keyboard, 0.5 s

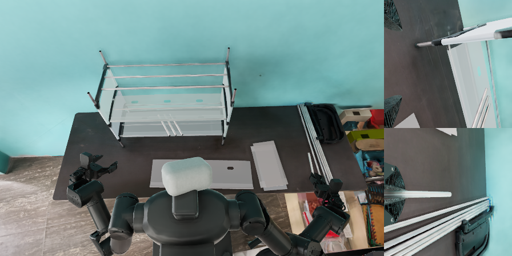R 689 1311 426, 4 51 86, 100 1 -5, 11. L -483 1185 487, 32 59 74, 92 -2 -38, 92. Camera 1360, -2 87 50, 100 2 0

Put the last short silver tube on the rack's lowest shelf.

R> a135 r16 w2 i1 q4 x11
